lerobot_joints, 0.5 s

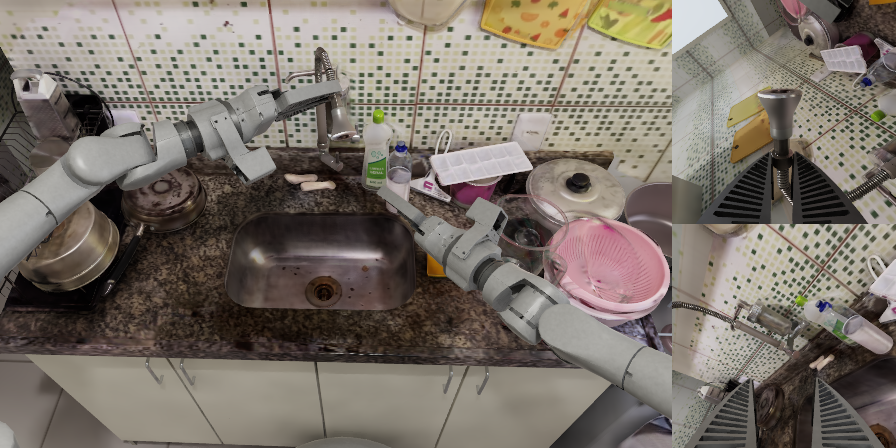R joints -42 -62 -64 -104 118 10 5, 643 -97 261, 79 56 -24, 12 -53 -84, 68. L joints 14 53 64 -81 61 -24 20, 716 22 462, 56 -82 -8, 44 38 -81, 22. Camera -15 -29 1030, 62 4 -79, 3 -100 -3
{"right_j1.pos": -41.9, "right_j2.pos": -62.2, "right_j3.pos": -64.4, "right_j4.pos": -103.7, "right_j5.pos": 118.1, "right_j6.pos": 9.6, "right_j7.pos": 5.1, "right_grip.pos": 57, "left_j1.pos": 14.0, "left_j2.pos": 53.4, "left_j3.pos": 63.9, "left_j4.pos": -81.2, "left_j5.pos": 61.5, "left_j6.pos": -23.8, "left_j7.pos": 20.1, "left_grip.pos": 19}

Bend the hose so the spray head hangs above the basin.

{"right_j1.pos": -41.9, "right_j2.pos": -62.2, "right_j3.pos": -64.4, "right_j4.pos": -103.7, "right_j5.pos": 118.1, "right_j6.pos": 9.6, "right_j7.pos": 5.1, "right_grip.pos": 58, "left_j1.pos": 13.8, "left_j2.pos": 53.5, "left_j3.pos": 64.7, "left_j4.pos": -79.9, "left_j5.pos": 65.5, "left_j6.pos": -22.7, "left_j7.pos": 22.9, "left_grip.pos": 10}
